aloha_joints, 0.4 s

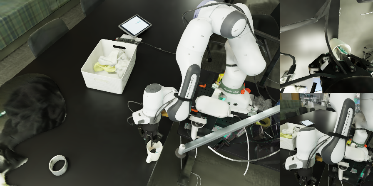R joints 40 28 17 -131 13 165 -43, 283 487 109, -9 23 -97, -99 8 11, 30. Camera 77 1009 1126, 30 -60 -75, -89 -45 0
[0.704, 0.490, 0.292, -2.278, 0.221, 2.881, -0.751, 0.34]

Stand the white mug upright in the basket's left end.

[0.714, 0.543, 0.281, -2.263, 0.201, 2.943, -0.764, 0.34]
